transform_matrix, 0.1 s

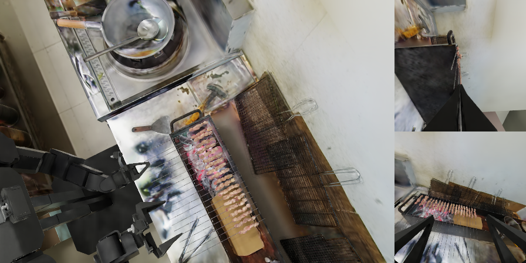R 428 -226 534, 94 -2 -33, 8 -95 29, 99. L 390 -24 262, 100 1 2, -2 -6 100, 1. Camera 561 -148 1289, 7 15 -99, 89 -45 -1
right matrix: 0.320 0.082 0.944 0.428 0.304 -0.953 -0.020 -0.226 0.898 0.293 -0.329 0.534; gripper: 0.099
left matrix: -0.013 -0.016 1.000 0.390 0.998 -0.064 0.012 -0.024 0.064 0.998 0.016 0.262; gripper: 0.001

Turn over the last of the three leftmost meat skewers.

left matrix: -0.009 -0.001 1.000 0.391 0.997 -0.072 0.009 -0.027 0.072 0.997 0.002 0.255; gripper: 0.000
